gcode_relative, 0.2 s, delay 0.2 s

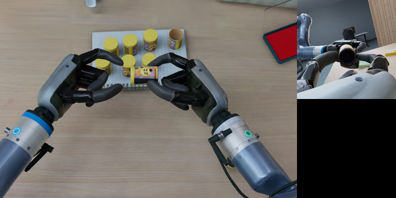R 334 -6 202, 7 97 22, 96 0 -29, 30, tips 15 57 144, 12 122 144, 1 82 87, -17 76 79, -36 79 73. L 335 47 204, 12 -93 36, 96 1 -29, 48, tips 12 44 143, 14 129 145, 21 79 98, 37 78 84, 54 84 80. Camera -8 2 879, 41 -1 -91, 0 -100 1

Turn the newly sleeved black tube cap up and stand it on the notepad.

T1 G91 G1 X-0.4 Y0.4 Z-0.1 A0.0 B0.0 C0.0 S24.8
T2 G91 G1 X-0.6 Y-14.9 Z0.1 A-0.2 B0.1 C0.2 S55.5
